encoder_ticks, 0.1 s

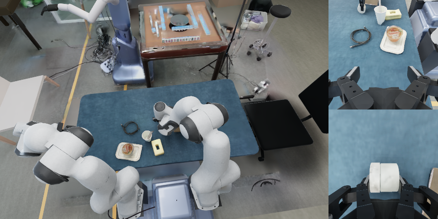R joints 14 23 9 -133 -33 164 6, 495 -15 41, 19 -1 -98, 3 -100 2, 44. L joints 35 13 20 -116 -29 88 109, 340 527 221, 1 -71 -71, -100 -3 1, 85. Camera -101 -3 1233, 50 -3 -86, -11 -99 -3
2207,2313,2154,529,1674,3917,2122,44,2444,2200,2272,728,1723,3054,3287,85

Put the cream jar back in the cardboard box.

2136,2214,2243,509,1777,3836,2032,40,2444,2200,2272,728,1723,3054,3287,85
